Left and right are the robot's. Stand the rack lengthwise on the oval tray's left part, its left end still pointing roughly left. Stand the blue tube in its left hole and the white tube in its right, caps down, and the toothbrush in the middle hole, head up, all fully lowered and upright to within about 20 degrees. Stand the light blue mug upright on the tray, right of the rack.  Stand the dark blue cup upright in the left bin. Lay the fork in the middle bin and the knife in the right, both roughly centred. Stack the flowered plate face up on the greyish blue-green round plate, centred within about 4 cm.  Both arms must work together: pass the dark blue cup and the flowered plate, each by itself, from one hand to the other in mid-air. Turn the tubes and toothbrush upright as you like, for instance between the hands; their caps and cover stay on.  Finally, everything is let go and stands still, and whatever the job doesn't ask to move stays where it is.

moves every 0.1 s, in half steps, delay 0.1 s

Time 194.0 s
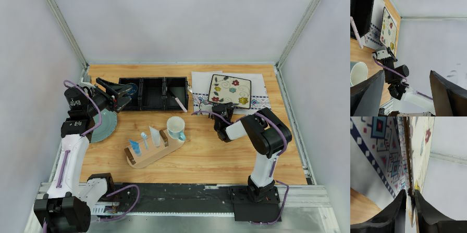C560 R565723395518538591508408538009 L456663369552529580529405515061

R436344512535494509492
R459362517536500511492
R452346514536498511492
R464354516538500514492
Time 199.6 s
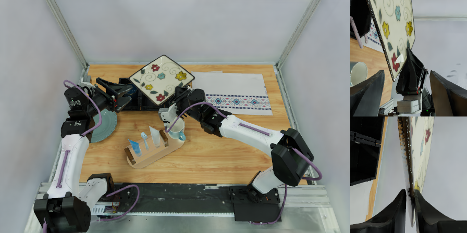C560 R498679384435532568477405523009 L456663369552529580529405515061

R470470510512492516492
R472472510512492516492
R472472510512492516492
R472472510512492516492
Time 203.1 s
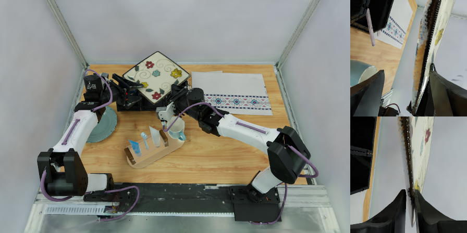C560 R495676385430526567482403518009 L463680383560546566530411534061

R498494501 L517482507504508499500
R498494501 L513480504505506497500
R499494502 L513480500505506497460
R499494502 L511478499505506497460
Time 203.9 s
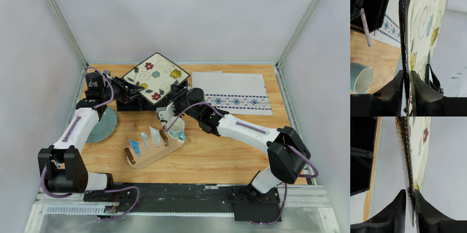C560 R494676385430526566482403519010 L464677384561544566530410532011

R501494502 L506500495498504499490
R499494502 L506500495500504500490
R499494502 L506500495
R499494502 L506500495
R499494502 L506500495
R499494502 L506502495
R499494502 L504502495
R499494502 L504502495
R501494502 L504502495
R501494502 L504502495
R499494502 L504502495
R499494502 L504500495
R499494502 L504502495
R499494502 L504502495
R499494502 L504502495
R499494502 L504500495
R499494502 L504502495
R499494502 L504500495
R499494502 L504502495
R499494502 L504500495
R499494502 L503500497
R499494502 L503502497
R499494502 L503500497
R499494502 L503502497
R500498500502500501523 L503500497
R499500502500500500523 L503500497
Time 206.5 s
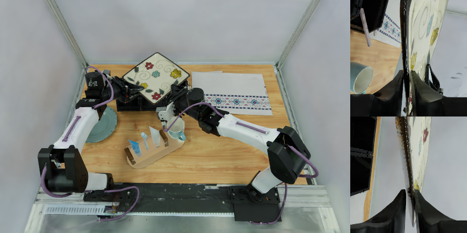C560 R494676385430526566482403518011 L465677384561544566530410532011

R500502500500500500521 L503500497
R500512500
R498512499 L499496502
R500512500 L499496502
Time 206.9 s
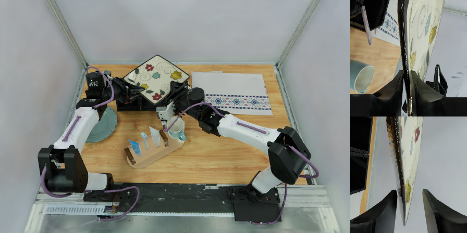C560 R494675385430524567482403516033 L465678383562545565530411533011

R506508494 L499496502
R512506487 L499496502
R520500477497500503500 L499496502
R528498469
R537500461496500505500 L495502503
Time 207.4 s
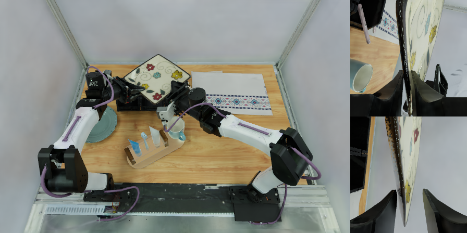C560 R496672383429523567483403515033 L466677382565543563530410531011

R540498458496500505500 L489506509499492504490
R544506465490504512500 L471504512498482506490
R546516474484506518500 L453502517498474506490
R547540491473512525500 L433498515500464506490
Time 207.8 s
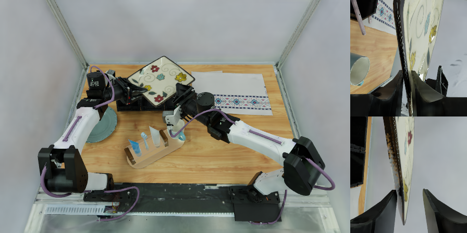C560 R501668377428518567488402514034 L468676380569542559530409530011

R548564506463516533500 L419492511502458507490
R547596517452518533500 L410484508505454506491
R524652510441508513500 L433452513513464498491
R503684503439502494500 L459426519525474495491
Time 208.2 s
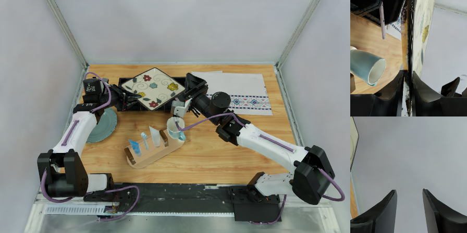C560 R510656380432495573516402509033 L459685378557552563531415542010

R490680497443496482500 L478420523527482494491
R490676497446496477500 L484428524523486492491
R490680497447496475500 L484432526523486492491
R489682496446494473500 L484432526523486492491
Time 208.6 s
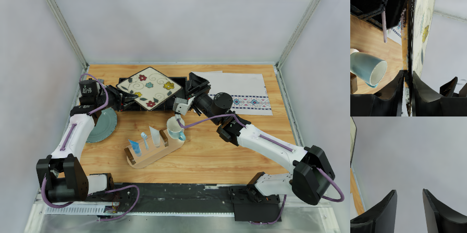C560 R510656380433494574521403511033 L458683378556551565531414541010

R491670495450494472500 L486432525521486492491
R506654502448500486500 L469432520523480492491
R522630505449506501500 L454440515523476492491
R536614511450512514500 L441452507520472496491
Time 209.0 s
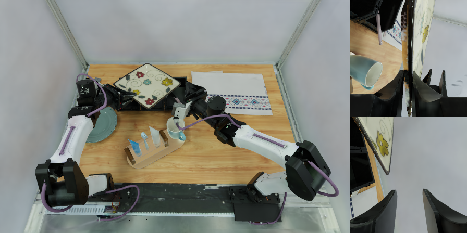C560 R509673381432508573517405526033 L456678378553547570528412538010

R539604516452516521500 L437470500518472497491
R536592517454516526500 L440486496511472497491
R531584516458516529500 L440496496509474497491
R531580516457516531500 L440498498511472497491
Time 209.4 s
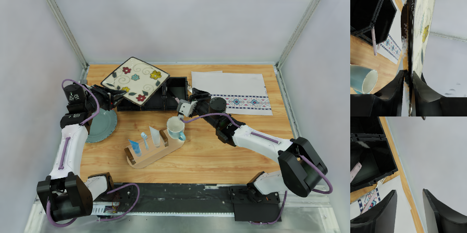C560 R516686384438515577533416543033 L446674376542541581523409535010

R529578515459516531500 L437496500513474498491
R527578515459518531500 L437494500515474500491
R526576512462516530500 L437492502515474500491
R526576512462516530500 L437492502516476501491
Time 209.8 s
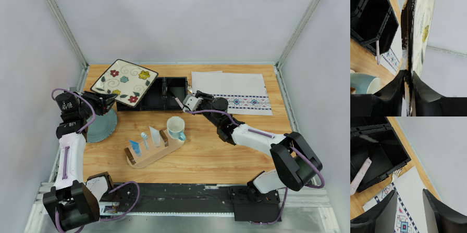C560 R520695388443516580551431550033 L436675374531539587518408535010

R528574513462516528500 L437494502516476501491
R525572514462516528500 L437494502515476500491
R524570511464516529500 L439494502514478502491
R522570511464516529500 L439494500516480503491
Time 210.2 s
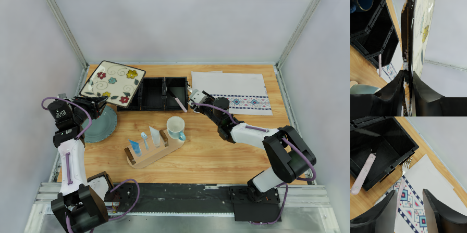C560 R524703391448518583566447553033 L427677372519537591514407535010

R522570509465516527500 L439496500516482503491
R522568511465514525500 L440500498516482503491
R520566508468514524500 L444500498515484505491
R519562508470512522500 L449500497517486505491
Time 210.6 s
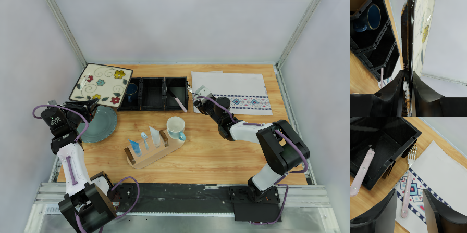C560 R527709394452521585576462553033 L418679371509535593511407534010

R517558507473510519500 L449500495517488505491
R515554507474510517500 L449504495517490507491
R513550504477508514500 L451508496517490507491
R511546504478506512500 L452512494516492509491
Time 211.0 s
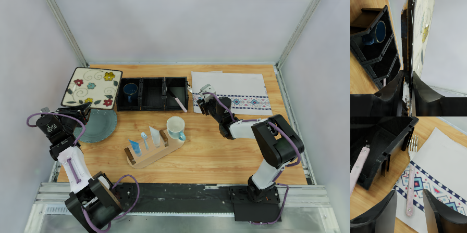C560 R530716396455523586584478550033 L409682369499531595509406531010

R510540503481506509500 L456518493514494509491
R510538503483504507500 L456522493514496509491
R507534504484504505500 L460530494512496510491
R507532504486504506500 L462534493512498510491
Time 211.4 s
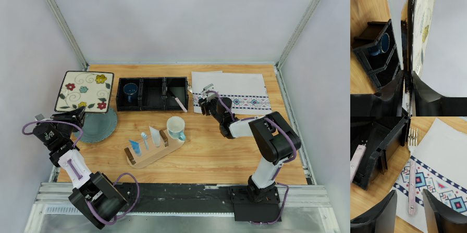C560 R531719397456524587587486548033 L402687366493528596508404528010

R507530504486502504500 L467538492511498512491
R505526504487502502500 L469538491511500512491
R505526504487502500500 L473540492509502511491
R505524504487502500500 L478542491509502511491
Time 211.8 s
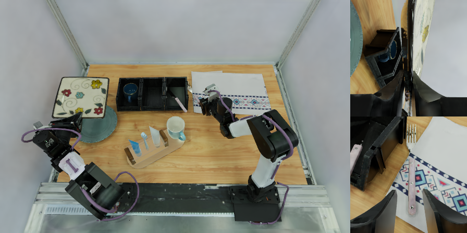C560 R532721398457525587588490546033 L397694364489526596509404527010

R505524504487502500500 L482542490509504511491
R505522504489502501500 L486544490507504511491
R503520505489500501500 L490540493507506511491
R503518505490500499500 L494536494507506511491
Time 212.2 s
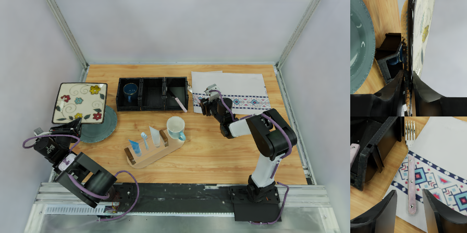C560 R532723398458525587589494545033 L394702362488525596510404526010

R503520505490500499500 L497534495506506508491
R503518505490500499500 L500534494506506508491
R503518505490500499500 L502532494505508506491
R503516505490500497500 L502534494505508506491
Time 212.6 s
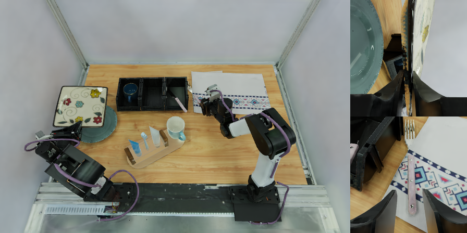C560 R533724399458526587590496544033 L393707361489524597512404525010

R502516507490500497500 L504534493503508505491
R502516507492500498500 L508536494503506505491
R502516507492500498500 L510536495503506503491
R502514507492500498500 L510536495502508501491
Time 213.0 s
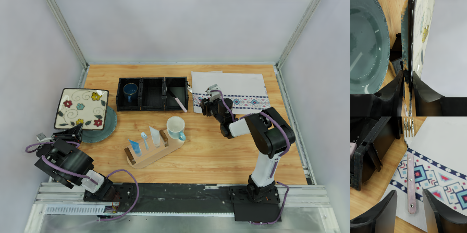C560 R533725399459526587590497544033 L392712360491523597514404524010

R502512507492500498500 L511534493502508501491
R502512507492500498500 L511530493502506501491
R502514507490500497500 L512526493502506501491
R502514507490498497500 L514528494501506498491
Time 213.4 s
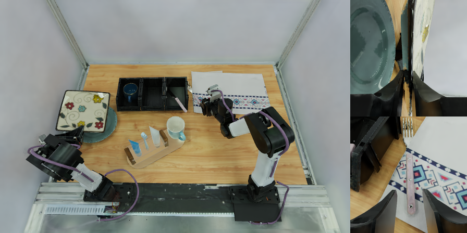C560 R533725399459526588590498543033 L392715360492522597514404523010

R500514506491498495500 L514528494501506498491
R501514504491498495500 L514528494499506498491
R501514504491498495500 L514530494497506495491
R501514504491498495500 L515530492498506493491
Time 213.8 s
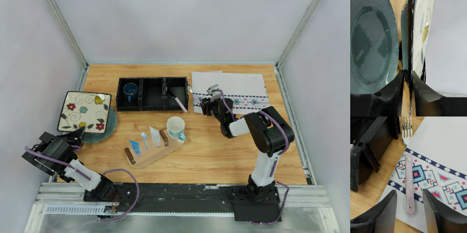C560 R533726399459526587590499543033 L392718360494522597515404523010

R501514504491498495500 L514526494498504493491
R501516502491500495500 L512522493498504493491
R501522496489500495500 L512514495
R503524490489500495500 L512512495
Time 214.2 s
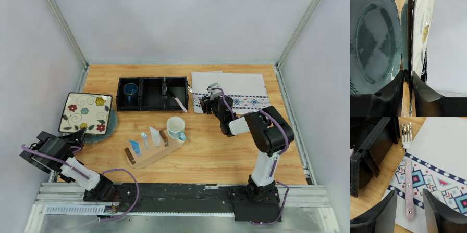C560 R533725401459526587590499543033 L393719360495523597515404523010

R502520492491500495500 L512512493
R502512494 L512514493497502495491
R501504498 L512514495498502493491
L512512495497502495491
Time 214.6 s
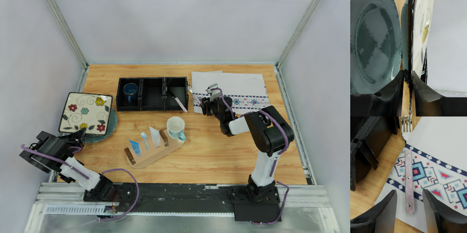C560 R534728400459531586590499543033 L393720359495523597515404523010

R499496502 L509508497
R499494502 L504500499
R501494502
R501496502
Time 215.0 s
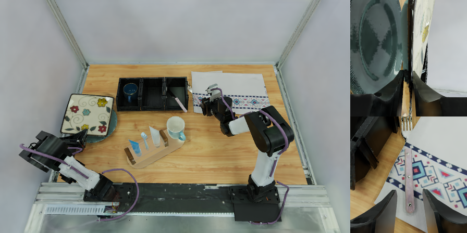C560 R534728400459531586590499543033 L394721359496523597513404524010

R501496502
R499496502
R499494502
R499494502
R499496502
R499496502
R499496502
R499496502
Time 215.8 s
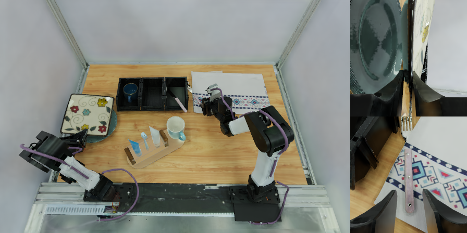C560 R534728400459531586590499543033 L394721359496524597513404524010

hold
hold
hold
hold
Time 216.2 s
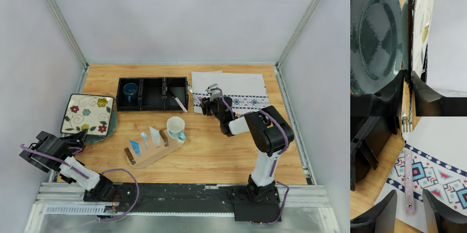C560 R534727400459530586590499543033 L394721359496524597513404524010

hold
R497510503 L497514497497498497491
R494520505496500499500 L494530494492496493491
R494530506 L494546492485496489491
R496534507492500498500 L494562492479494485491
R496532505492500498500 L494564494481494481491
R494528505494498498500 L492558498484494483491
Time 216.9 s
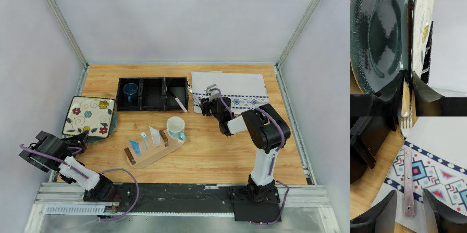C560 R533731401459532585590499543033 L395726358498529596510405529010

R497526503494498498500 L490542499490494486491
R498528501492500498500 L489526501494494492491
R498524499494500498500 L489514501497496497491
R498520501 L489512501
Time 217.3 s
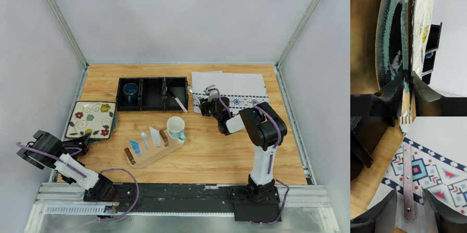C560 R533734402459534585590499543033 L395730358498533595505406533010

R498524499494500498500 L489508501496496499514
R498524499494500498500 L489504501496496499511
R498520501 L491504501497496497509
R498520501494500498500 L496508499497496497500
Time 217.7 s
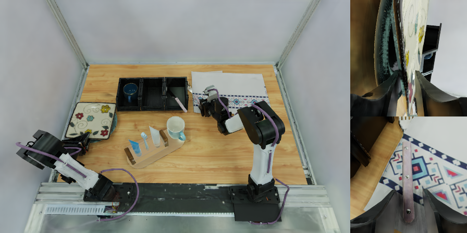C560 R533737403460535584590499543033 L394729358498532595506405532021

R498516499 L499510489495498494500
R499512498 L504510480494498492500
R499512496496500499467 L505508470494500492500
R500512494496500499467 L509508463492500491500
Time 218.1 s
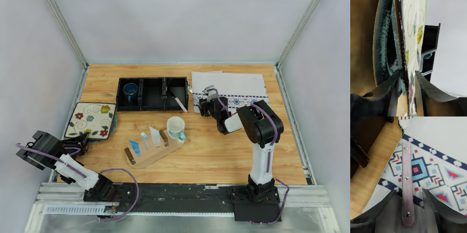C560 R532737403460535584590499543027 L394728357498531595506405531021

R500512494496500499479 L516510461493502489500
R498512493496498499487 L522514461492502485500
R498512493496498499487 L526518462491502483500
R500512494496498499487 L529518461491502483500
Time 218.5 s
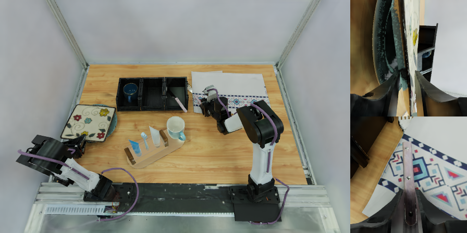C560 R532737403460535584590499543014 L392726352496531595509405531021

R500512494 L530518463491502481500
R500510494 L530516463493502481500
R502510494 L535514469492502477500
R502510494 L537506474493502475500
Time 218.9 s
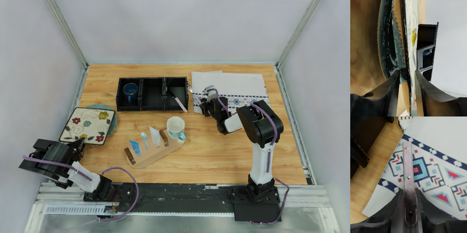C560 R532737403460535584590499543014 L392726348495532595509406532021

R502510494 L545490482494506473500
R502510494 L550478486497508470500
R502510494 L557462497499514470500
R501510496 L560454504499518470500
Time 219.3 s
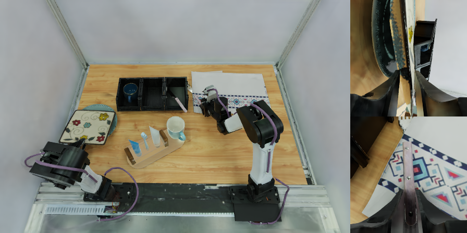C560 R532737403459535584590499544014 L395721347496532595508406532021

R501510496 L553466506499516470500
R502510494 L549474511498518472500
R501508496 L546486512497518474500
R501508496 L540488514496518478500
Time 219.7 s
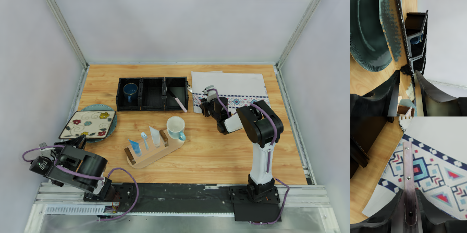C560 R532737403459535584590499544013 L398714348503531595510405530020

R501508496 L534486512495516482500
R501508496 L528488511495512484500
R501508496 L527494508493510483500
R501508496 L527498508492508485500
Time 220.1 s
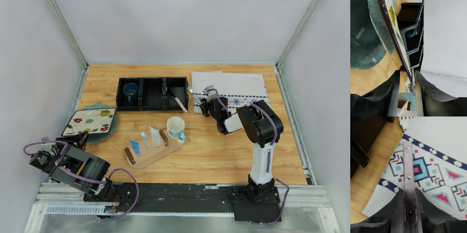C560 R532737403459535584590499544013 L401711350509530595513405529020

R501508496 L523502507490506484500
R501508496 L521504506490504486500
R501508496 L517504507490502486500
R501508496 L517506507490502486500
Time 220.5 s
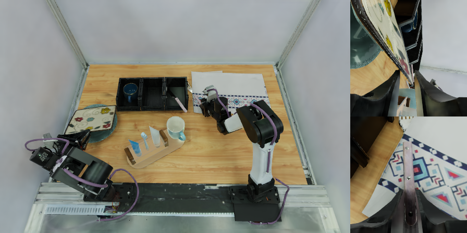C560 R532738403459535584590499544013 L404709352514529595515405527020

R501508496 L516506509487502488500
R501506496 L511510505487500488500
R501506496 L505512504487498488500
R501506496 L502516501488494486500
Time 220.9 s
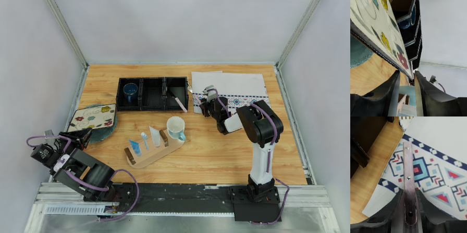C560 R532738403459535584590499544013 L405708353517529594517405526020

R501506496 L502518499488494486500
R501506496 L502518499488494486500
R501506496 L502520499487494488500
R501506496 L502518499487496488500
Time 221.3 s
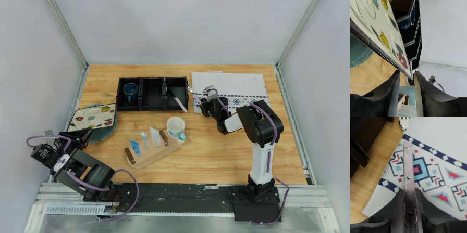C560 R532738403459536584590499544013 L406708353516530594515405528020

R501506496 L501516498491496489500
R501506496 L501514498492496491500
R501506496 L501514498494498494500
R501506496 L503514497495498494500
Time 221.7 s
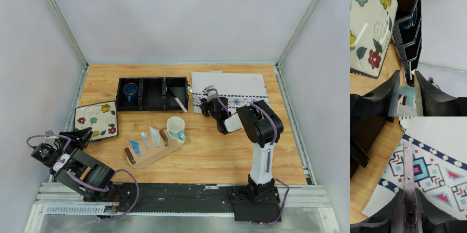C560 R532738403459536584590499544013 L405708353516532593512406531020

R501506496 L502510499
R501506496 L502506499
R501506496 L502504499
R501506496 L502502499
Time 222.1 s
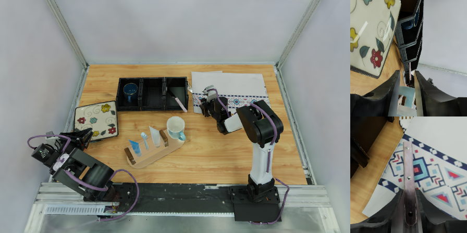C560 R532738403459536584590499544013 L405709353516533593510406532020

R501506496 L502502499
R501506496
R501506496
R501506496 L502502499
R501506496
R501506496
R501506496
R501506496
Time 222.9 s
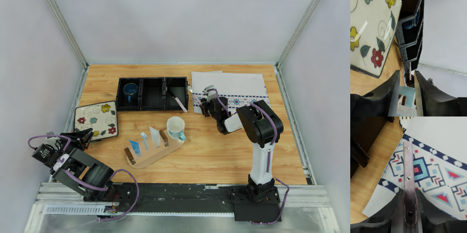C560 R532738403459536584590499544013 L406710353516533593510406532020

R504490495500502500490
R508476494504502501490
R517456493507502504490
R525438493511502505490
R531416493515500507490
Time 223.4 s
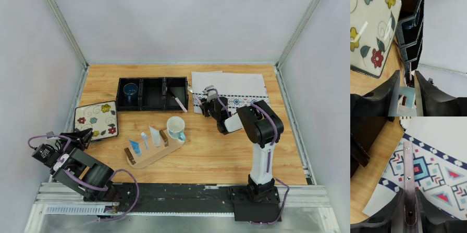C560 R533737402459537583590500544013 L406710353516533593510406532020

R534394500522502509490
R527368506529502509490
R519346508536502511490
R505352516539500510490
